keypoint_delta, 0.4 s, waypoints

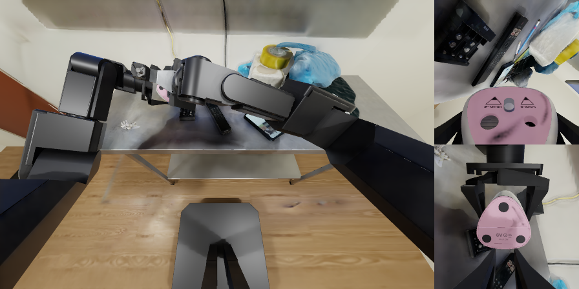R -120 232 325, -51 55 66, 21 -67 72, 19. L -168 293 394, 87 47 16, 23 -68 70, 76. Base. Camera 423, 0 87 50, 100 0 0

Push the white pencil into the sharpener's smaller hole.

R542482504496505488497516486 L517498485494507490493497547 B500500500
